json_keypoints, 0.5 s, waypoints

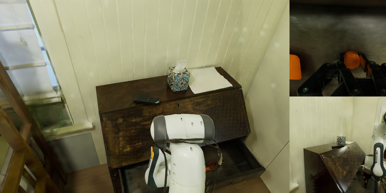R 340 -7 -103, 0 0 -100, -23 97 0, 37. Camera -173 157 1074, 75 -5 -66, -7 -100 1
{"arm": {"points": [340.5, -6.3, 16.6, 347.2, -34.6, -103.3, 333.8, 21.1, -103.5]}}

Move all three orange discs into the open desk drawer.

{"arm": {"points": [341.2, -6.4, 51.6, 350.9, -50.6, -68.3, 330.0, 37.1, -68.4]}}
